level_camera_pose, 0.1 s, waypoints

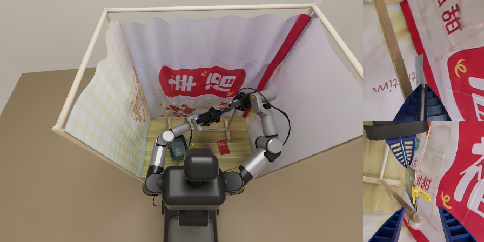R 368 954 652, -23 86 45, -26 -50 83, 50. L 301 1102 674, 76 36 54, -48 -24 84, 3. Camera 1456, -2 88 47, 100 2 0
R592738413477586545474450583050 L575776418576536554452476584003

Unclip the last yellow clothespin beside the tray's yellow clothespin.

L575776418576536554452476584000
